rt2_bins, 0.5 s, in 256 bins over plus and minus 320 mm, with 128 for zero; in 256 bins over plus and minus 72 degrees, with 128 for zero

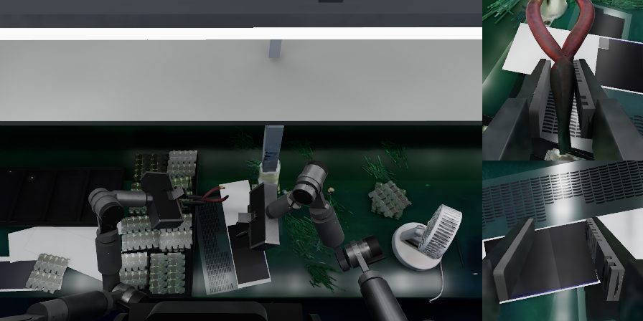R 321 -35 176, 0 47 -88, 100 0 0, 32. L 416 90 160, 24 -71 -66, -93 -36 5, 14. Camera 32 -43 1169, 46 0 -89, 0 -100 0

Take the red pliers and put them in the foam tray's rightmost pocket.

0 128 128 128 128 128 128 166 159 230 102 123 127 222 255
